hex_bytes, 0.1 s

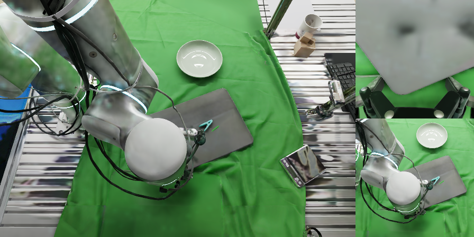R -39 724 71, 0 100 0, 100 0 -9, 93. Camera 726, -1 93 37, 100 1 0

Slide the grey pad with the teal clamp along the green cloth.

841820804800800800008
